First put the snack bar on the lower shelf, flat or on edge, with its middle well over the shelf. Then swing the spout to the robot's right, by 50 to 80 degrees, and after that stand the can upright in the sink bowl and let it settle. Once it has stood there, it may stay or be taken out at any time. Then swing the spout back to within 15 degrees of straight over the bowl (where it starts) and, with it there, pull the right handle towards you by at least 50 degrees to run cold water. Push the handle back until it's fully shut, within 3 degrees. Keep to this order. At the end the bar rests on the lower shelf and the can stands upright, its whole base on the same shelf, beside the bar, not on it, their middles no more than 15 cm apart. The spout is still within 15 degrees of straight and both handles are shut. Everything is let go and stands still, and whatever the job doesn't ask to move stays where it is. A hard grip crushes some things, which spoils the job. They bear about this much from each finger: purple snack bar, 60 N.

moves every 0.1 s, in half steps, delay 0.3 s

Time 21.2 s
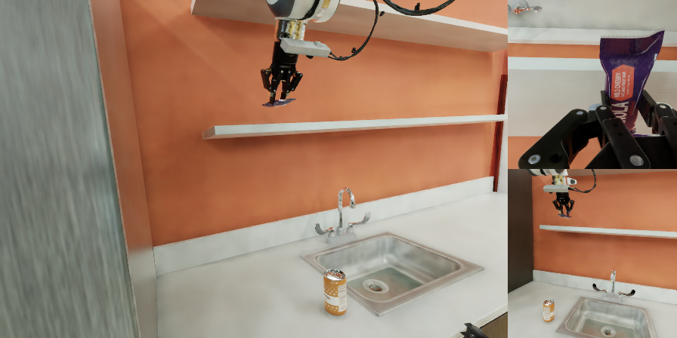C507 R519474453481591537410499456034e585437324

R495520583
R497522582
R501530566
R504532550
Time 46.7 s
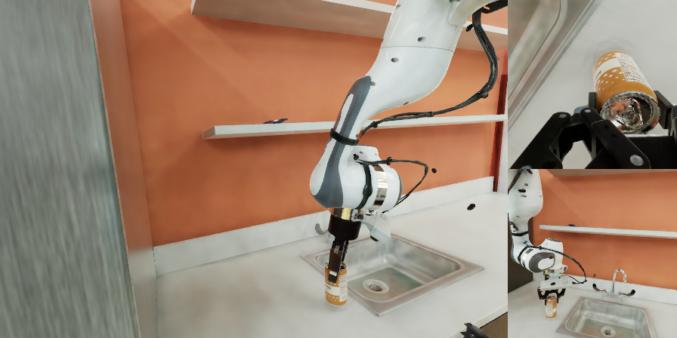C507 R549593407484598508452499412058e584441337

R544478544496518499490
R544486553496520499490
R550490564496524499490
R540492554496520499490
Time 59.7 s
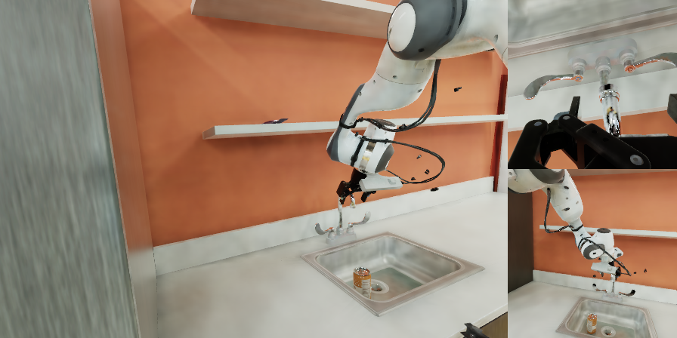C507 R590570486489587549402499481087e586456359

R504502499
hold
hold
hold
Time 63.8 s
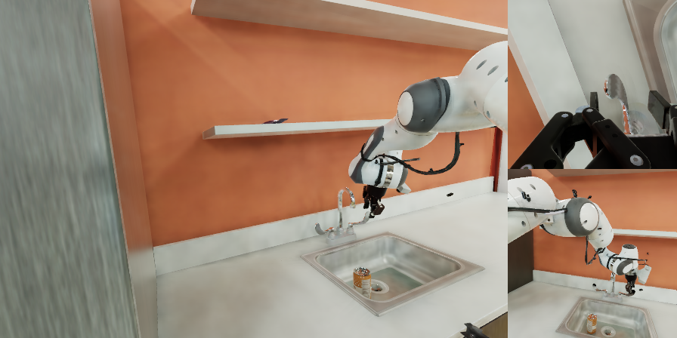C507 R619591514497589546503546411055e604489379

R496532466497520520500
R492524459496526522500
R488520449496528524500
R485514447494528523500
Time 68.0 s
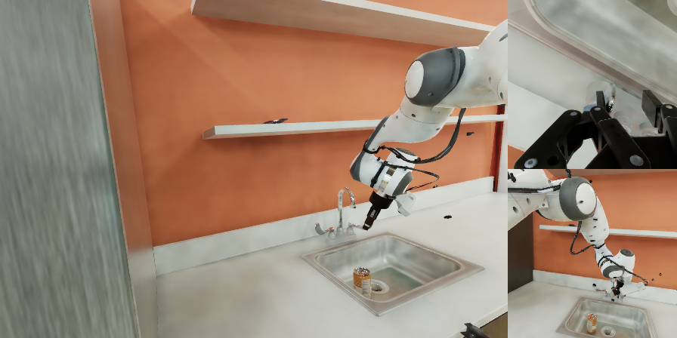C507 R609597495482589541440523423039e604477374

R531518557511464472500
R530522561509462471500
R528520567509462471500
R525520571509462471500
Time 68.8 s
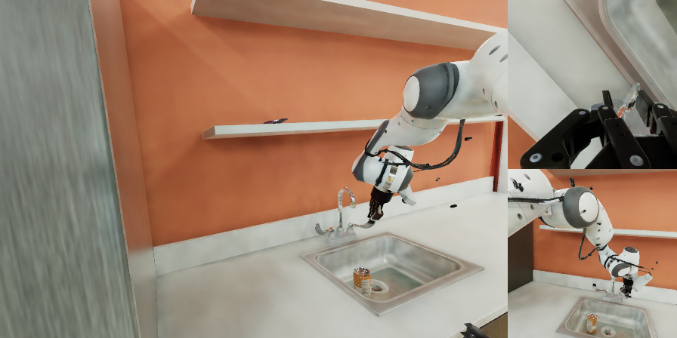C507 R617595504489590542473538411031e605483377

R507518553507478481500
R506516549506480483500
R507516545506482485500
R506516541505484487500
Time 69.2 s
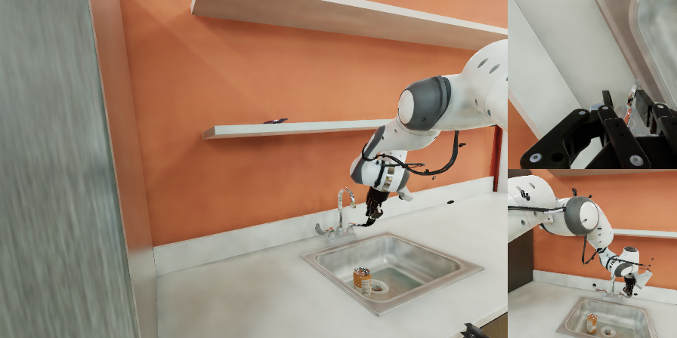C507 R618595510493590543488542410031e604488379

R505516538505486487500
R503516536505488489500
R503516536505490489500
R501516535504490491500
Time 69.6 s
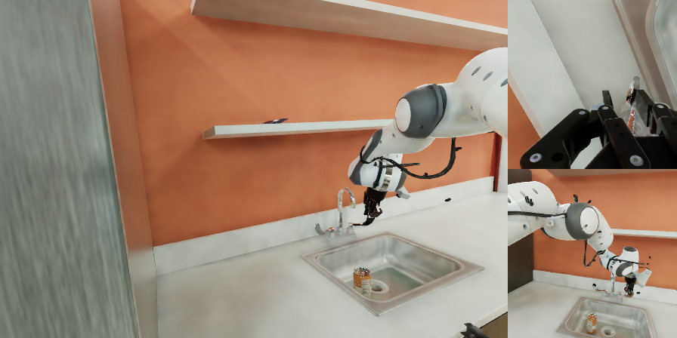C507 R618595513495590543496543410031e603491380

R501516535504492491500
R502516533504494493500
R500516531504494493500
R500516531504496493500
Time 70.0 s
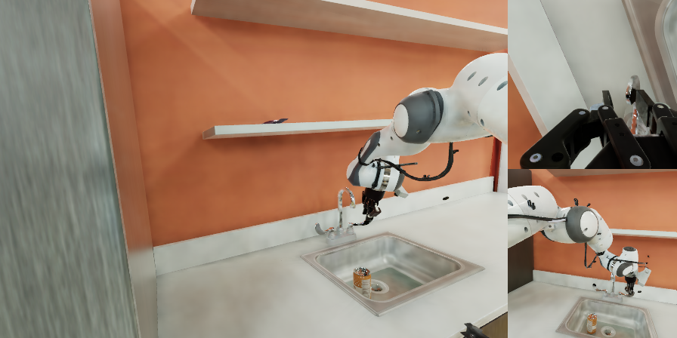C507 R618595516496590544499544410031e602494381

R501516527503496495500
R502516525503498495500
R503516521
R503516519
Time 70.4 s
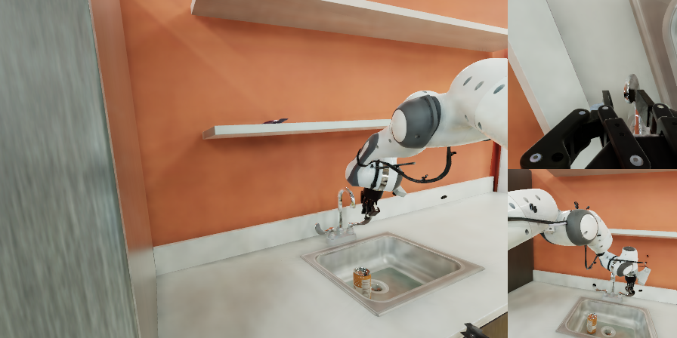C507 R618595517497590544501544410031e602496382

R504516517
R504516517
R504514516
R503508513
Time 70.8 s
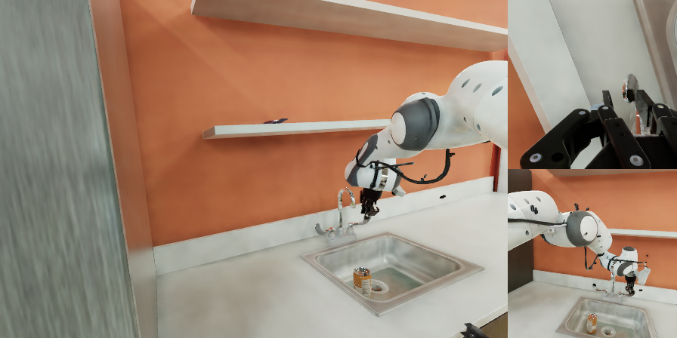C507 R617595518497590544502544410031e601497382

R503502511
R504496507
R502494507
R502494507
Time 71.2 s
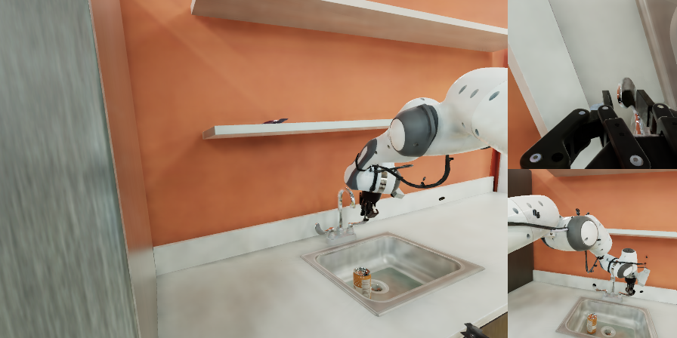C507 R617598519498590544503544410031e601500382

R502494507
R502494507
R502494507
R502494507
R502494507
R502494507
R504472493502500500540
R505452479502500500540
R507426456501500502540
R507406432499498506540
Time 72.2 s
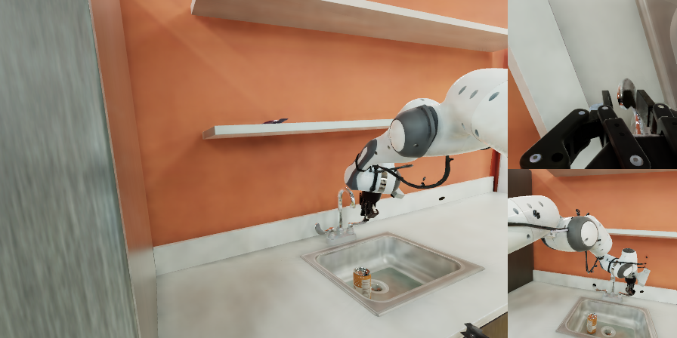C507 R618598519499590544503544410033e601500382

R509414399488498514536
R507428376480498522527
R499452382479496524519
R495472375474496528510
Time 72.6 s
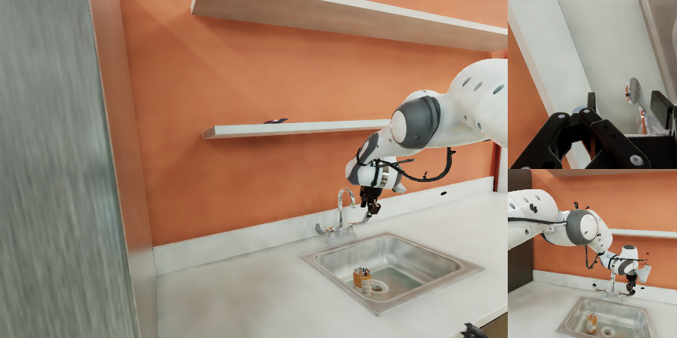C507 R620590519499589546502546411064e602494381

R492486370470496536500
R490494363465496539500
R492492362464498542500
R487490365468498543500
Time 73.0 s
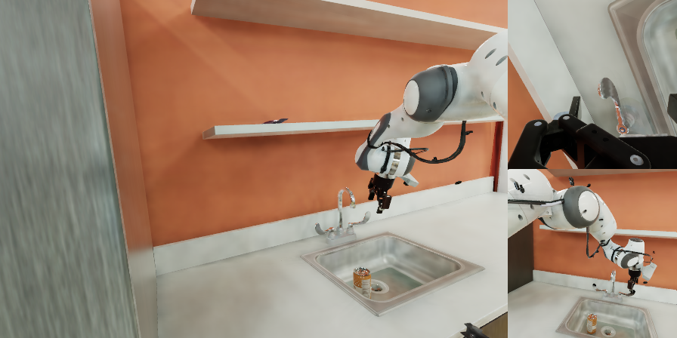C507 R624584508491592537495537407087e606482376

R479492366471498542500
R472490392479498534500
R457496396484498529500
R442504398487500528500
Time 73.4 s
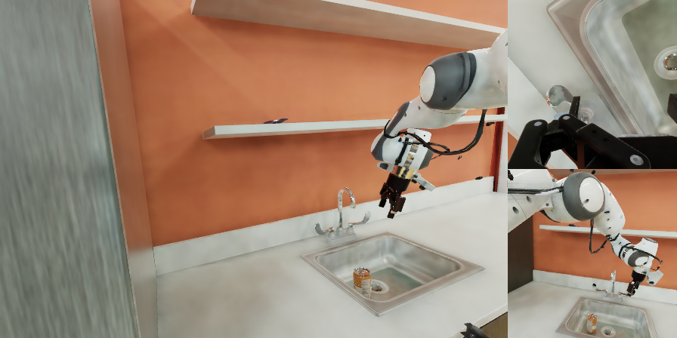C507 R627586492475595521487518402087e613477373

R433508390489500528500
R427514390492502525500
R425516392495502521500
R422516395497504518500
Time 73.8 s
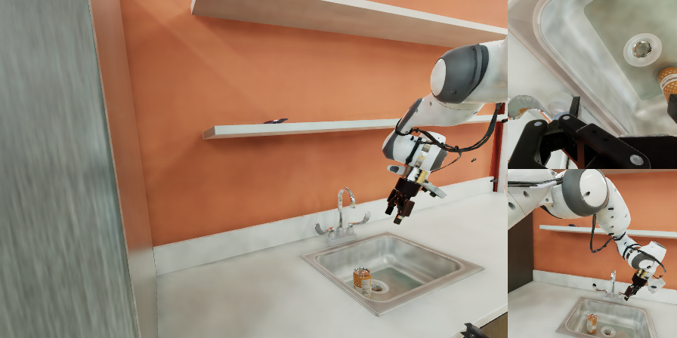C507 R625590480464592512482506402087e616475371

R418518402502504515500
R415520404503506511500
R417522406506506508500
R437508422505502505500
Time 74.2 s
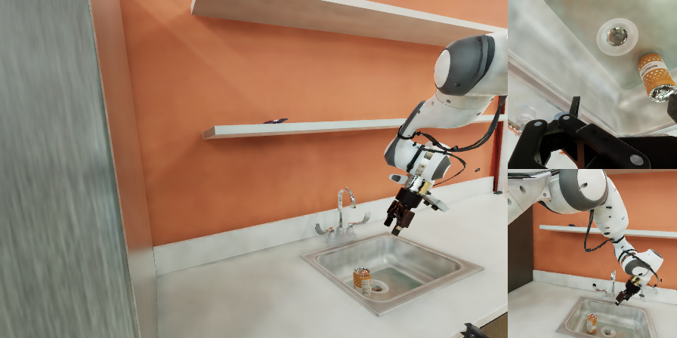C507 R617596469456589508478498402087e616472369

R441506423505502503500
R444504428505502503500
R444506428507504504500
R446506430505502503500
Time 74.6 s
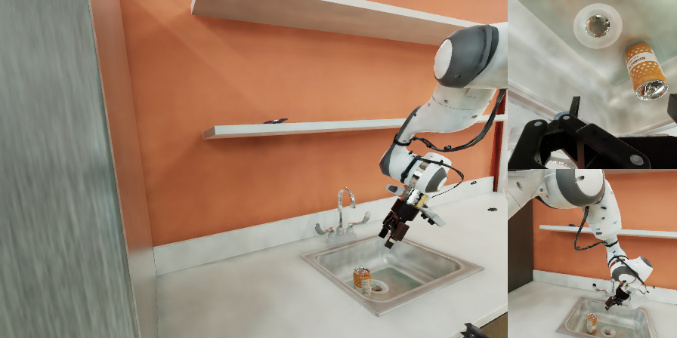C507 R608603461453588510474497403087e615469367

R460498440
R467492444506500501500
R472488449506500501500
R471488451506500501500
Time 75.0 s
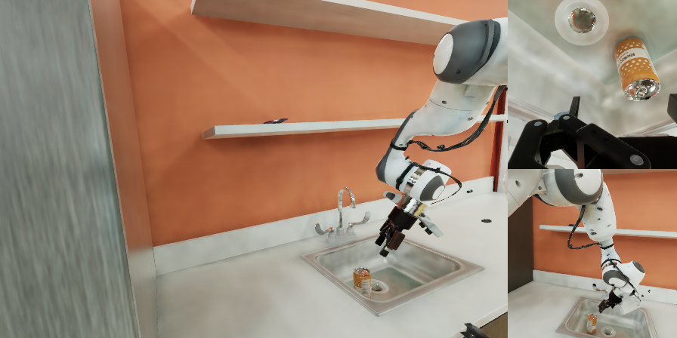C507 R601607456452587512471497404087e614468367

R473488452
R475488454
R477486455506498501500
R477486455
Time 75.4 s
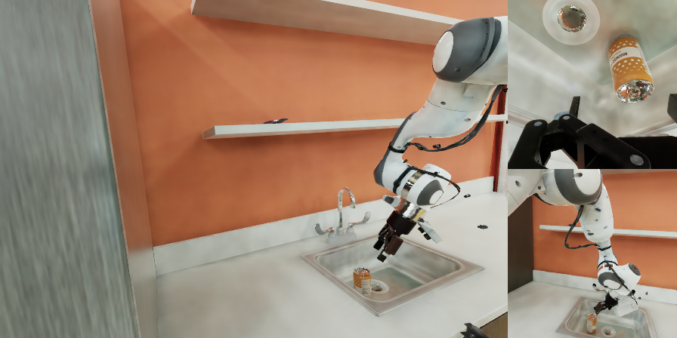C507 R598610453451586514469497405087e613468366

R478486455
R482484458
R487480464
R488478466
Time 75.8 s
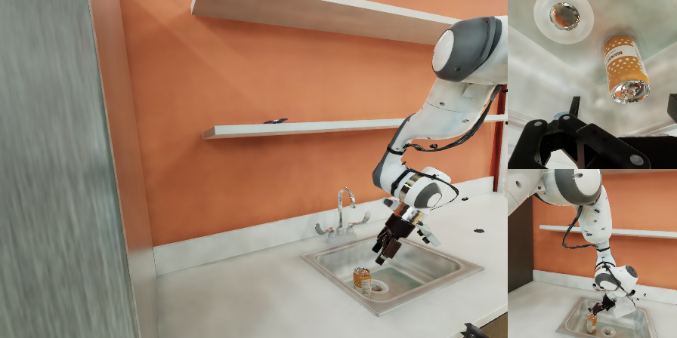C507 R596611452451586514468497405087e613467366

R490478466
R490478466
R490478466
R490480466
R492488467
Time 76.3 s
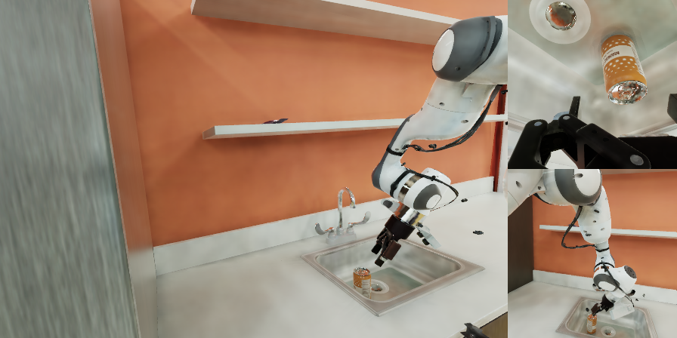C507 R595611451451586515468498405087e613467366

R495496472
R497504479
R499508489
R498508500
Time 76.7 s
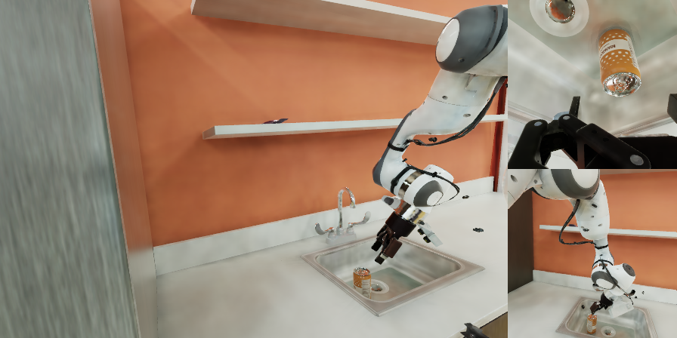C507 R594608449451585516469500405087e613464364

R499506506
R500504508
R500504508
R500504508
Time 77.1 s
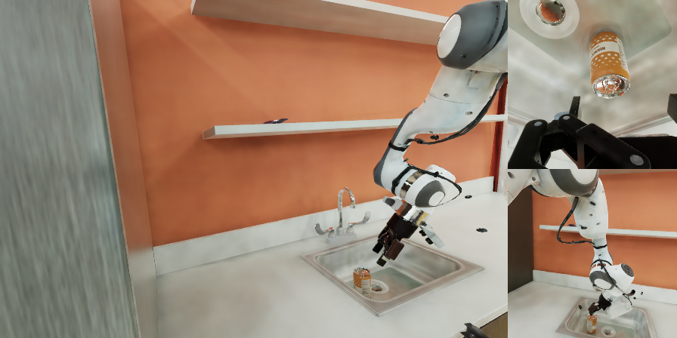C507 R594608446451586515470500405087e613463363

R500504508
R500504508
R500504506
R499506506
R499506504
R500504502
hold
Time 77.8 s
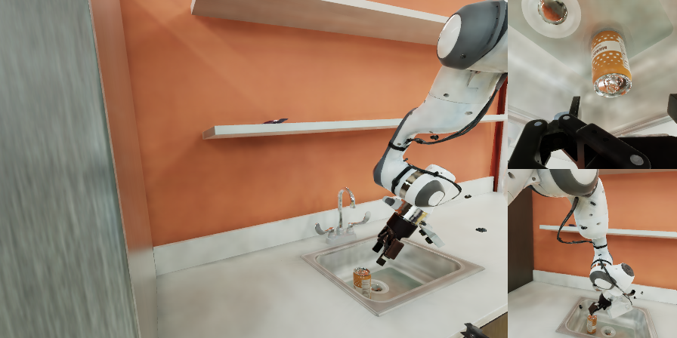C507 R594608446451586516470500405087e613463363

hold
hold
hold
R487518503
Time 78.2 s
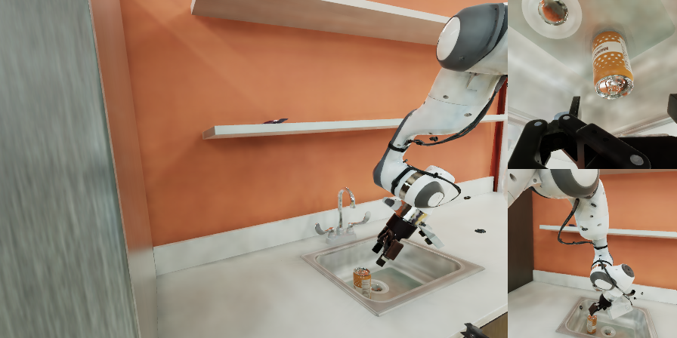C507 R594609447451585516469500405087e613464364

R476536506
R462558511
R457570514
R462566513
R469560515
R478548515
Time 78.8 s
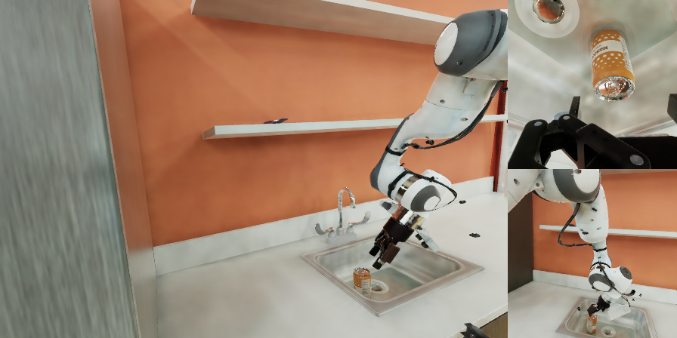C507 R591613447450585515469499405087e613467366

R484540514
R486532513
R491522510
R492518508
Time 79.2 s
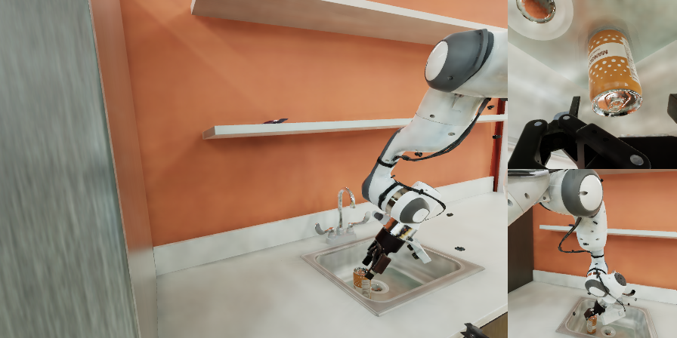C507 R585621448450585515469498405087e612473371

R492518508
R492518508
R490520508
R490520506
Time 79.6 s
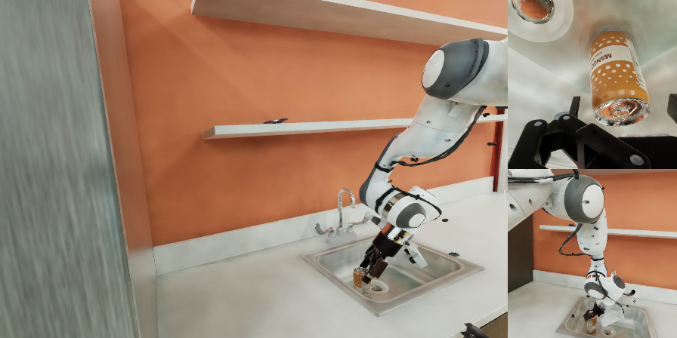C507 R584625449450585515469498405087e612476372

R493516504
R497512505
R499506504
R499504504
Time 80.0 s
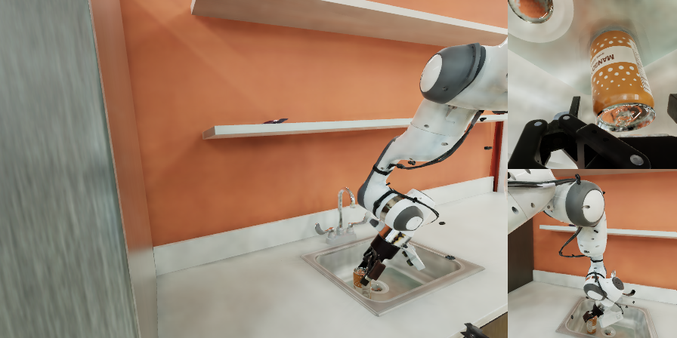C507 R582627450450585515469498405087e612478373

hold
hold
hold
hold
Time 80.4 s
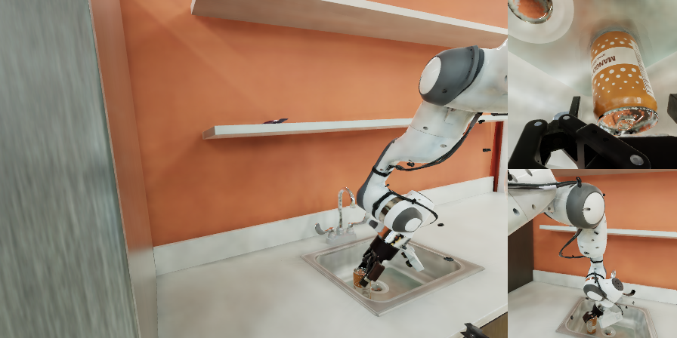C507 R582628450450585515469498405087e612479374

hold
hold
hold
hold
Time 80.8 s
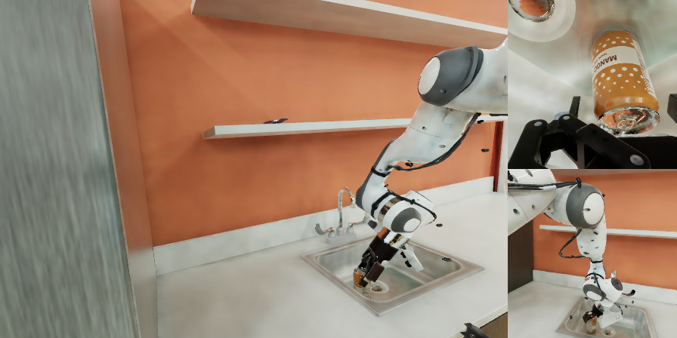C507 R582628450450585515469499405087e611479374

R502500499500500500460
R502500499500500500460
R502500499500500500460
R502500499500500500460
R502500499500500500460
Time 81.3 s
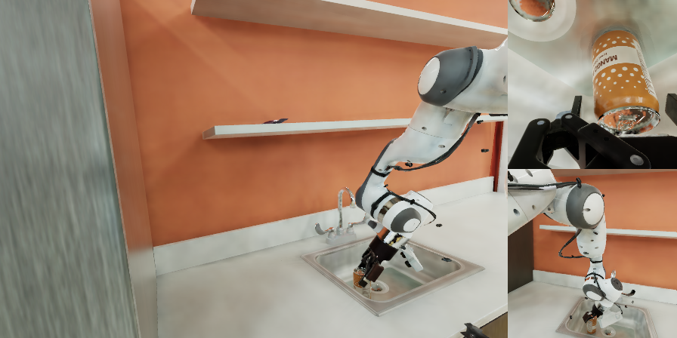C507 R582628450451585516469500405079e611479374

R500500498498500500460
R500500498498500500460
R500500498498500500460
hold
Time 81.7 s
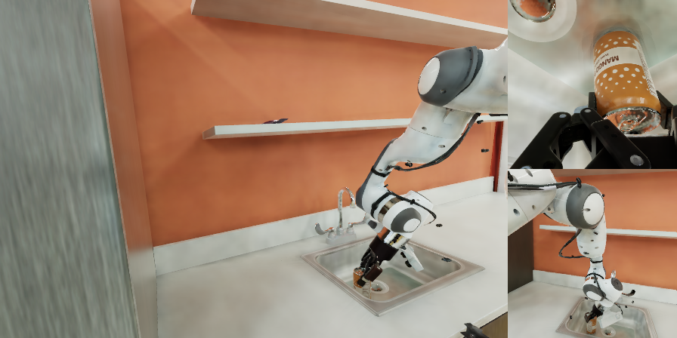C507 R582628450451586516469500405058e611479374

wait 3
R500474498
R500446498
R496404499497504497490
R490364499497506495490
R483330494496506491490
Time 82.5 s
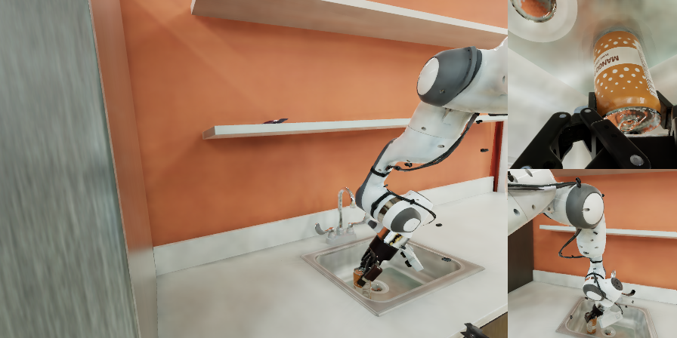C507 R582628451451586516469500405058e610478374

R483360485496504493490
R483356477494506492490
R487356472492508492490
R489346472492510492490
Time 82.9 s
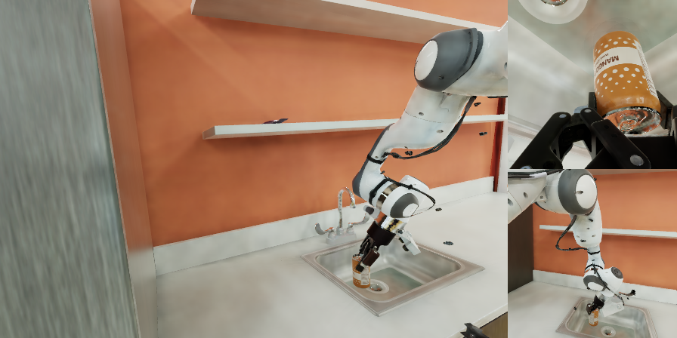C507 R582614454454587517466501406058e606470370

R486332476494514492490
R482326475494518492490
R480324474493522494490
R478328472495524495490
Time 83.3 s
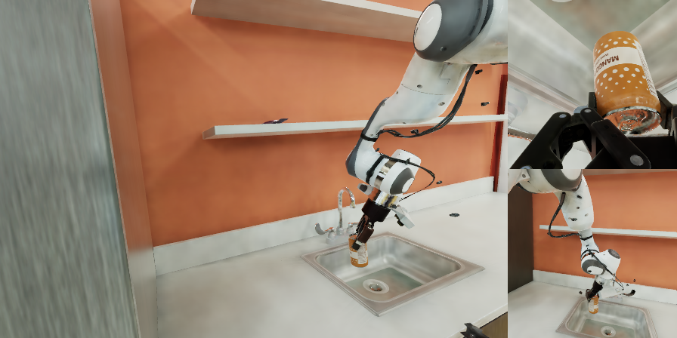C507 R580596455459590517462500407058e600457360

R478332472495528497490
R480336472497530497490
R480338474497532497490
R480340474496534499490
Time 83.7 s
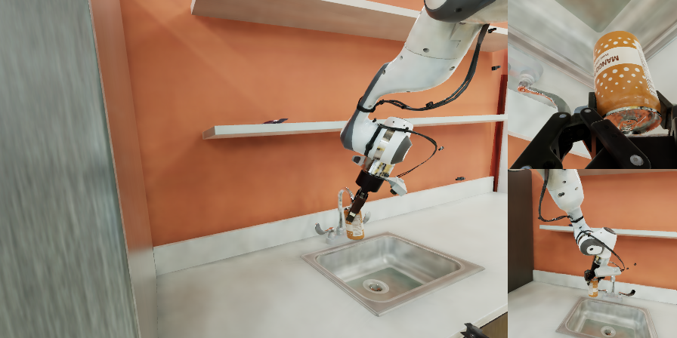C507 R577571456464591520452500412058e595446347

R479340476496534499490
R479342478496534499490
R480342482497534497490
R480340489499534498490
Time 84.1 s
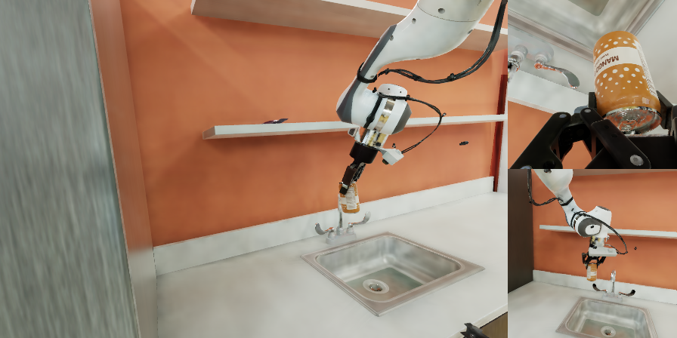C507 R573548456468592524439499421058e594439333

R481340493499534498490
R481340495499534498490
R480342497499534498490
R478342498499534498490
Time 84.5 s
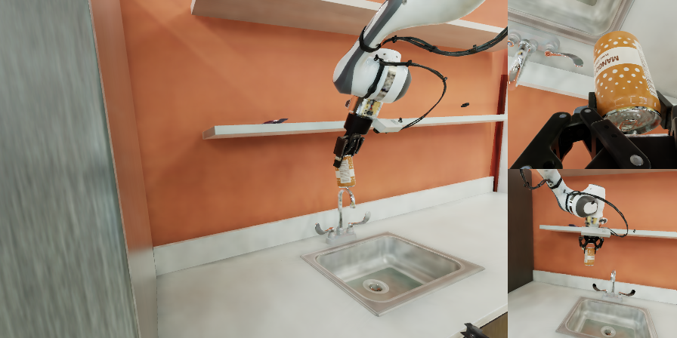C507 R569525455473592528426499433058e594435322

R477342500497534495490
R477342502497534495490
R476342504499536496490
R478344507499536496490
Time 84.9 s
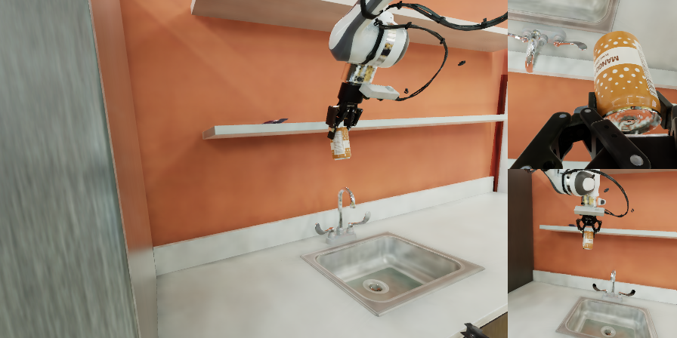C507 R566502455478592531416498446058e594434315

R465352522501534496490
R455358540502530499490
R442400564504522499490
R437438583506514500490
